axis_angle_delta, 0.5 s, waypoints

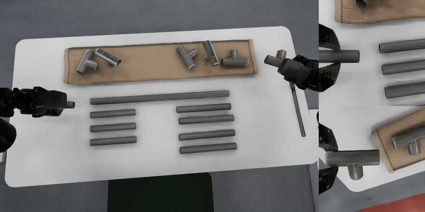R 628 -474 109, 57 -10 -81, 76 -32 57, 32. L 504 381 64, 17 -15 -98, -99 2 -17, 26. Camera 318 39 842, 22 -3 -97, -2 -100 3

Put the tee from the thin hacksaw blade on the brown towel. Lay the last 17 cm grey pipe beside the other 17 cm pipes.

right position: 2.3 19.6 1.2; rotation: 0.57 -0.49 0.66 7.6; gripper: 0.0
left position: -8.3 -10.6 0.0; rotation: 0.11 0.83 0.54 4.9; gripper: 0.0
